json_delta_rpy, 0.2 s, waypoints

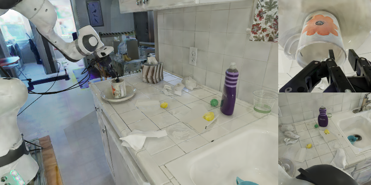R 575 261 102, 37 -15 -91, 38 93 0, 31. Camera 165 -685 460, 46 79 -41, 84 -54 -8

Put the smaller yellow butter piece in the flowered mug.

{"arm": {"position": {"x": -3.8, "y": 1.9, "z": 9.6}, "rotation": {"roll": 0.2, "pitch": -0.1, "yaw": -0.1}}}
